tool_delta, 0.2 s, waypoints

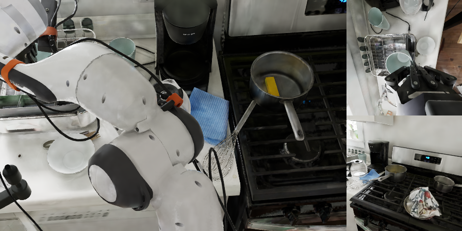R -359 890 771, 6 99 14, 9 13 -99, 4. Camera 1183, 0 82 58, 100 0 0

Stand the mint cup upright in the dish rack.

R487461507499493468496
